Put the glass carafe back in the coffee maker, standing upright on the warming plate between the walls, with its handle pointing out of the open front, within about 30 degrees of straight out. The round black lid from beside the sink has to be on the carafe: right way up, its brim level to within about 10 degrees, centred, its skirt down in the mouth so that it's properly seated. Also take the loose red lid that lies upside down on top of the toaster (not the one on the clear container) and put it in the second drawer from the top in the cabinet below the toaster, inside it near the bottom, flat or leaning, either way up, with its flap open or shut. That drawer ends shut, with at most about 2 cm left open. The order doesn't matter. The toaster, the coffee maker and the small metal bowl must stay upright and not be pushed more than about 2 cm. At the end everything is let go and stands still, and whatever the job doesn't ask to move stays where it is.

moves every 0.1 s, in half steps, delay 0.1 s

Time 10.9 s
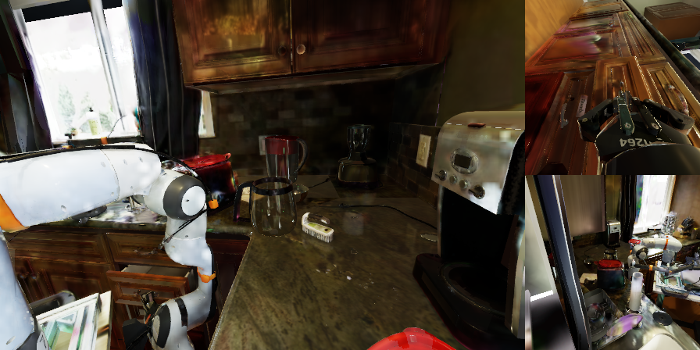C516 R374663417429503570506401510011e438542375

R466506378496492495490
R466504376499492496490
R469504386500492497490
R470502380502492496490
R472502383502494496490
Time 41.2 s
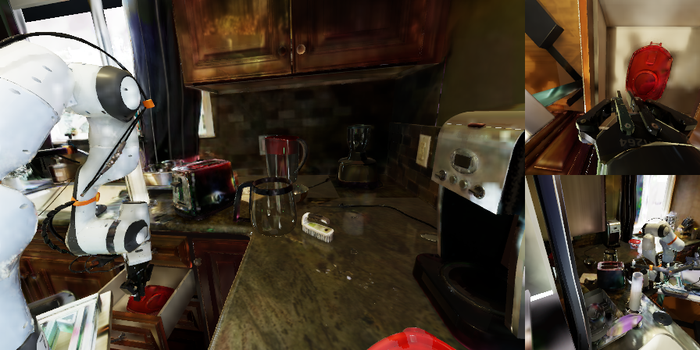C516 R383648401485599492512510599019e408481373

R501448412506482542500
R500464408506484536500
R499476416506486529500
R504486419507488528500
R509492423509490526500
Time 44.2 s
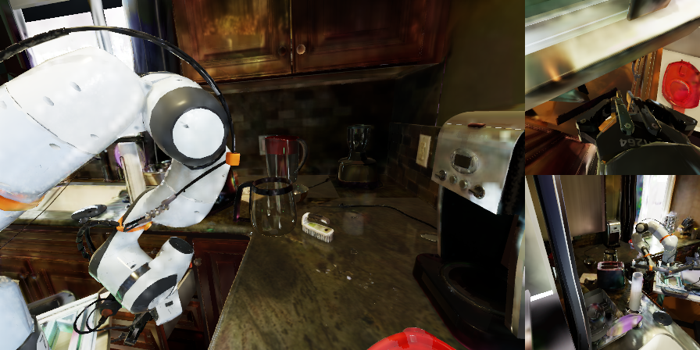C516 R395651367445583496491499600019e467498341

R502496499
R502496499
R502496499
R502496499
R502496499
R502496499
R502496499
R502496499
R502496499
R502496499
R502496499
R500496497
R499496498
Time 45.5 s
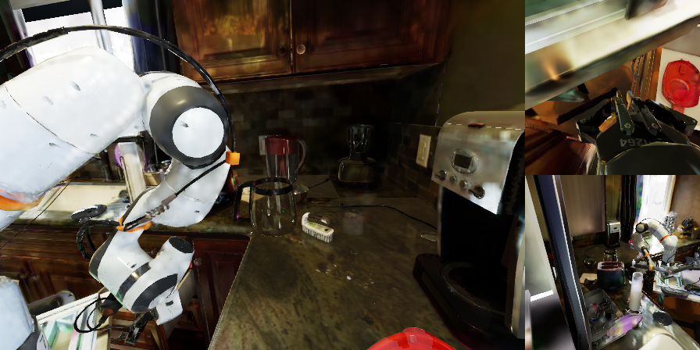C516 R395651367445584496492499600019e467497341

R497498497
hold
hold
hold
hold
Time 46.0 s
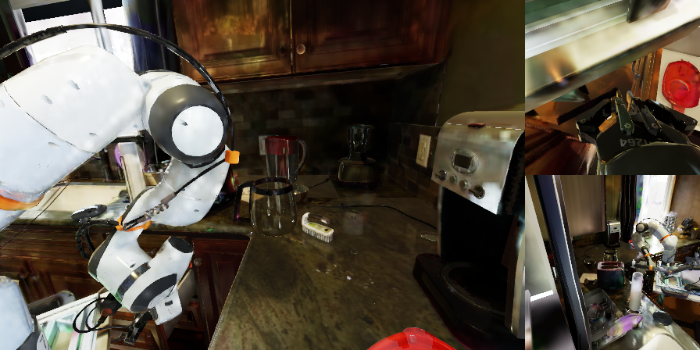C516 R395651366445584496492499600019e467497341

hold
R505502532509500498500
R509506562519502498500
R509506565519502498500
R507510579523500500500
R506516590528500503500
R506516593530502502500
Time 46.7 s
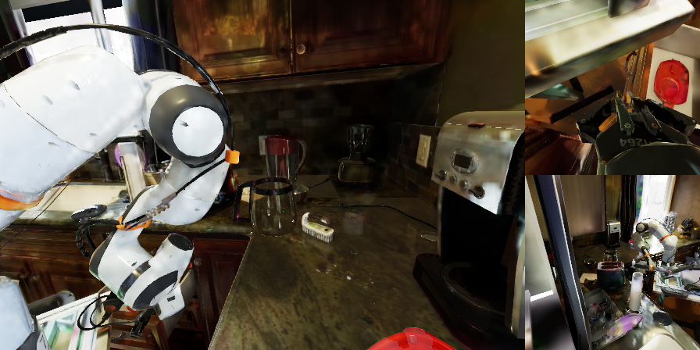C516 R397650372447585502492493599018e467497341

R504516613535504502500
R503516624539504504500
R500514614537502504500
R500514621539502504500
R500514624542504504500
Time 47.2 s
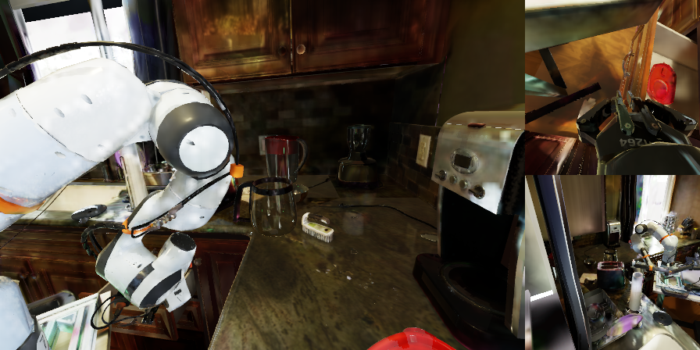C516 R398651386448584515492477597018e468502341

R499514607535504505500
R498516612538504505500
R499518617542504504500
R501516625547504503500
R502512627549504504500
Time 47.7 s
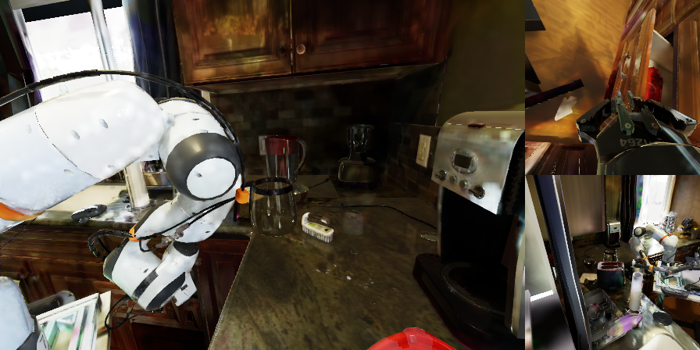C516 R399651401448579531492459591018e471511340

R502510620547504503500
R502510594534504504500
R503508583528504503500
R504504572524504501500
R506502567523502500500
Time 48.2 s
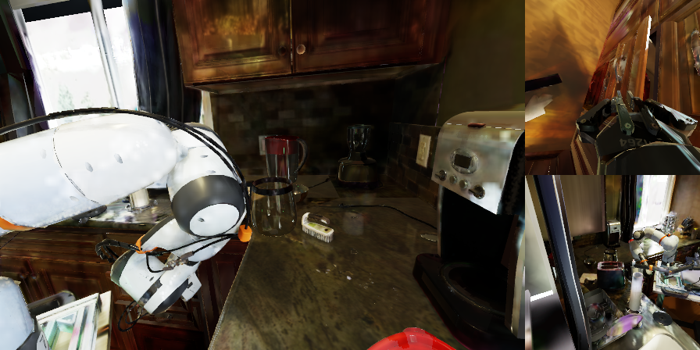C516 R399651414447572545492443582018e474523337

R505500563521502501500
R504500556518504500500
R504500553517504502500
R505502550514504501500
R505502550511504501500
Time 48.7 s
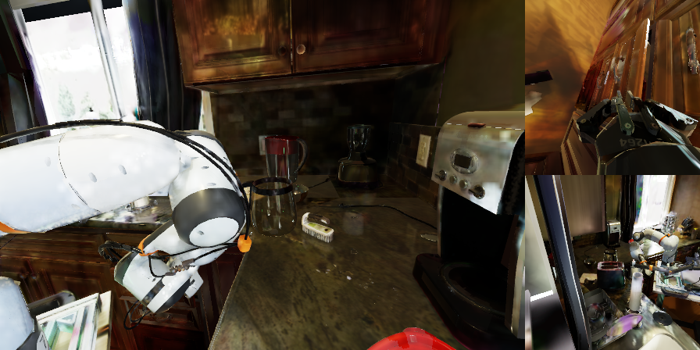C516 R399651419447570549491438578018e474526336

R505502550511504501500
R503502549510504502500
R504504543508502501500
R505504537508502501500
R502506532507502502500
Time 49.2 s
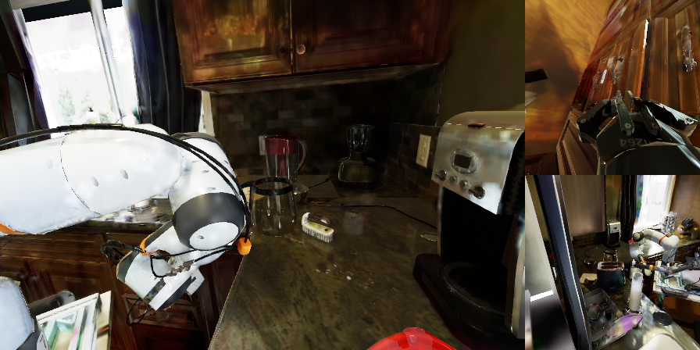C516 R399650423447568550491437577018e474528337

R503508529507502502500
R501508527506502501500
R503508526506502501500
R502508524e502528490
R501508517
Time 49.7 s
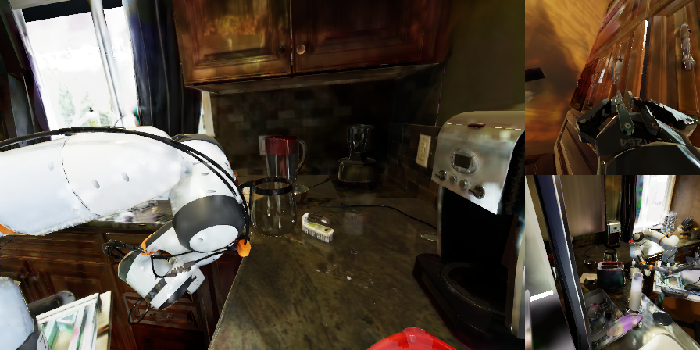C516 R400650425447568552491435576018e474529336

R500506510
R500506500
R500504497
R500504497
R502502496
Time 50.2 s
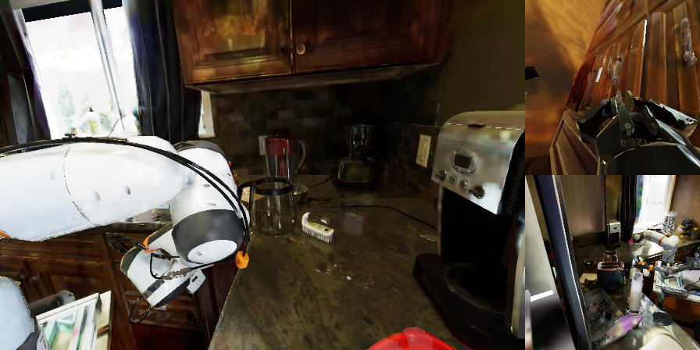C516 R400651427447566553492434575018e474532335

hold
hold
hold
R490476472494484492526
R480452447489468480526
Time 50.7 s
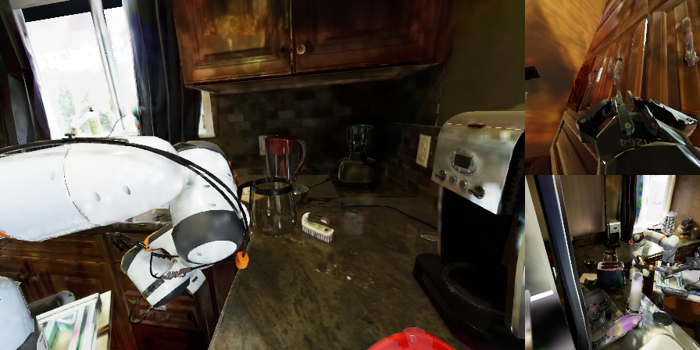C516 R399651427447566553492434575020e474530336

R472436430487460474523
R467426421486456470513
R459420425489454468500
R456420430494454464500
R448416442503452462500
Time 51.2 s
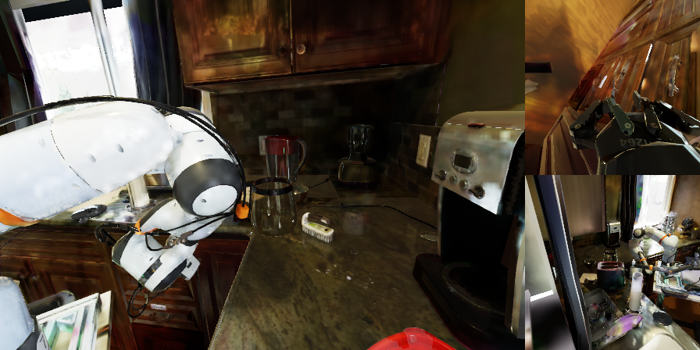C516 R392642421444573540469437571045e469514343

R444414453510450458500
R439412467517448458500
R440412477524448457500
R445414483528450459500
R450418486530452460500
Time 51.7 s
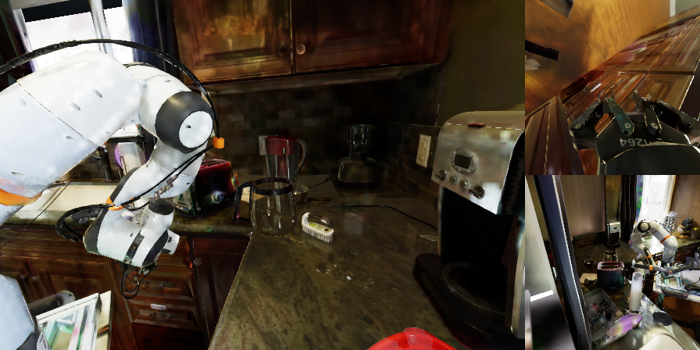C516 R376627418447579530437440550045e452491356

R456418490531454462500
R457418491531454462500
R457416494532456464500
R456414497533456465500
R456412500533456465500
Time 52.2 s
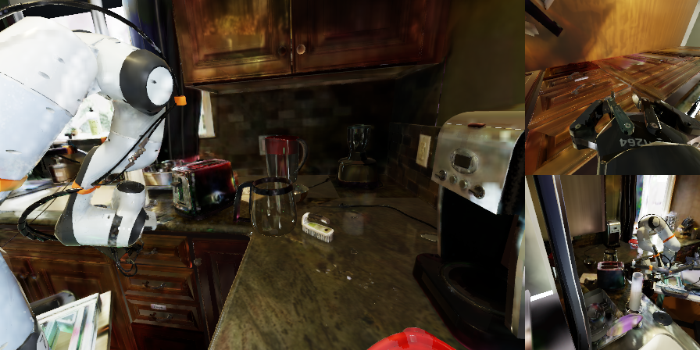C516 R361615419453583530417447516045e430475361

R456412500533456465500
R453408502536454465500
R448406503538452464500
R443408505538452464500
R438410506536454465500
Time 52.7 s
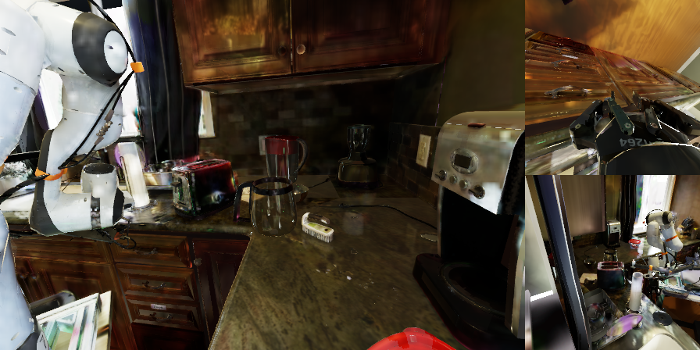C516 R347601422457584534410462479045e411462356

R434418507533458468500
R432424511530462470500
R432430524527466473500
R431432535524470475500
R426430552525474477500
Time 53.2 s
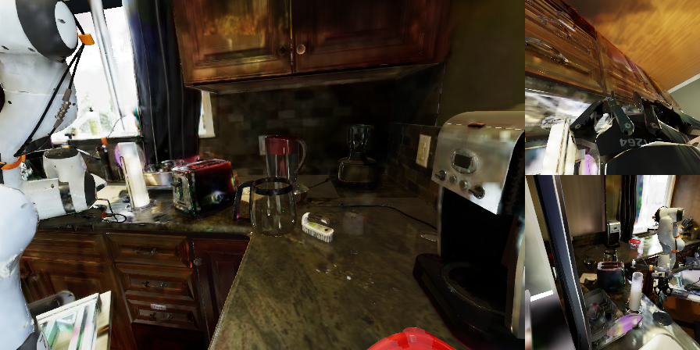C516 R330589424461584538415483450045e395455347

R421428564525476477500
R444444551520484484500
R470460532512490490500
R500476518508496494500
R521486514506500495500
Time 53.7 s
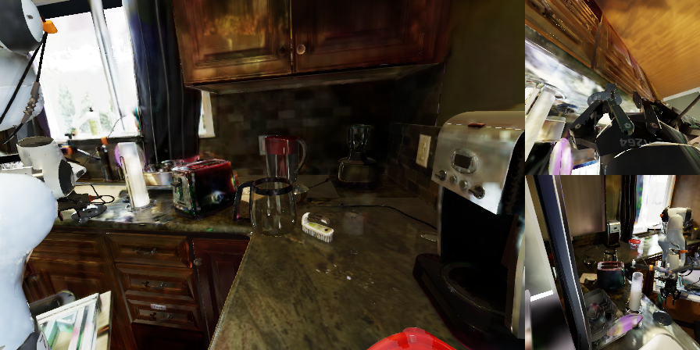C516 R315581431464583542421497439045e384453342

R524488511
R516486507
R510484502
R504486499
R503490497
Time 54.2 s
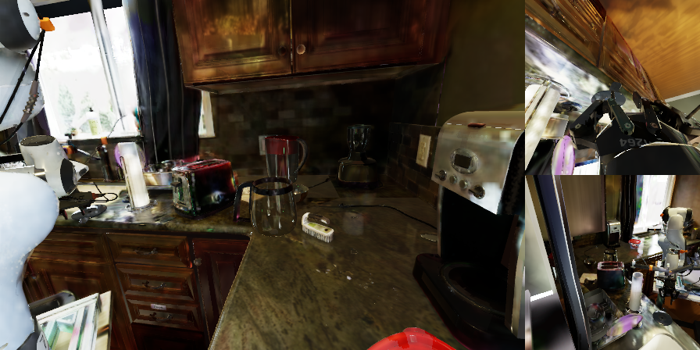C516 R318580433465583544421500439045e384453341

R503496495
R505500493
R503502495
R502502496
hold
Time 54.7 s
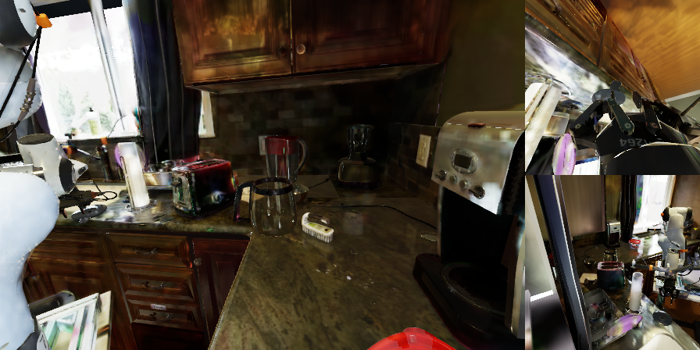C516 R318579432466583544421500439045e384452340

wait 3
R495512519
R492522538
R492522538
R488534543
R487542544
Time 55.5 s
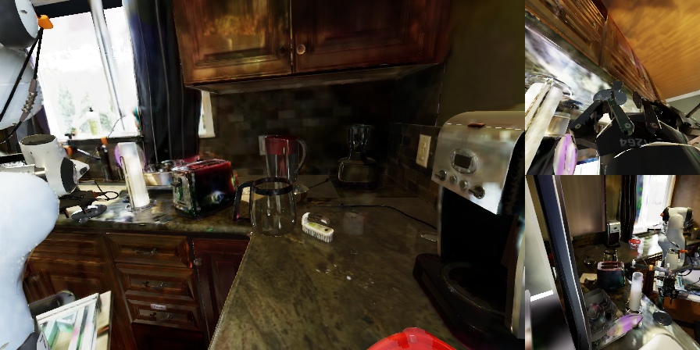C516 R319580434466583544421500439045e384453341

R487538539
R488540536
R488540530
R489538527
R489532524
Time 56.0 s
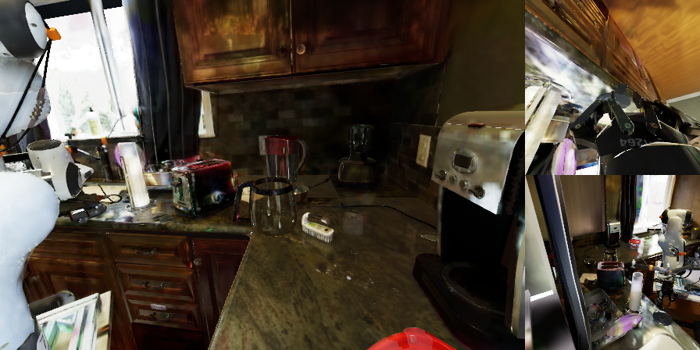C516 R319584437466583544421500439045e382456346

R488530523
R488530520
R488532520
R488534517
R487528519
